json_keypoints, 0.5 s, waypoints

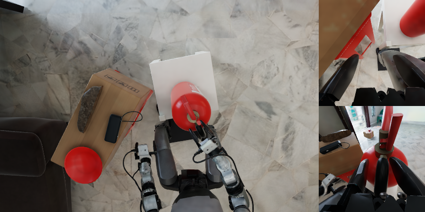R 309 -70 808, 82 41 -39, 45 -89 0, 44. L 175 187 528, 51 -1 -86, -5 -100 -1, 78. Camera 625 -11 1757, -21 7 -97, -19 -98 -3
{"right": {"points": [210.3, -119.8, 854.3, 294.9, -41.5, 808.0, 323.7, -99.0, 808.0]}, "left": {"points": [113.6, 188.5, 631.2, 172.7, 137.8, 527.6, 177.9, 235.7, 529.0]}}

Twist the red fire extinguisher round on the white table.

{"right": {"points": [214.2, -132.2, 852.3, 308.5, -74.3, 804.9, 317.4, -92.2, 805.0]}, "left": {"points": [113.6, 188.6, 631.2, 172.7, 137.9, 527.6, 177.9, 235.7, 529.0]}}
